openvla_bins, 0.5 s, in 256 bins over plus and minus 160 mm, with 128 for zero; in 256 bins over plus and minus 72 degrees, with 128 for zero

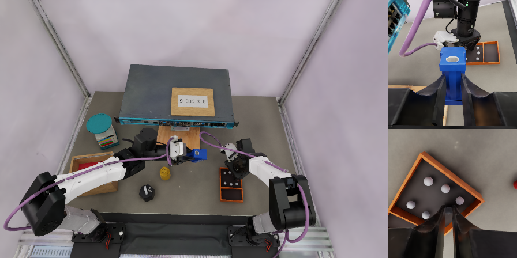R 191 218 999, -22 31 93, 81 -47 35, 11. L -9 99 823, 96 4 27, 6 94 -34, 22. Camera 964, 3 -57 -82

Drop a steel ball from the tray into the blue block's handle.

112 99 62 153 107 127 11 128 128 128 128 128 128 0
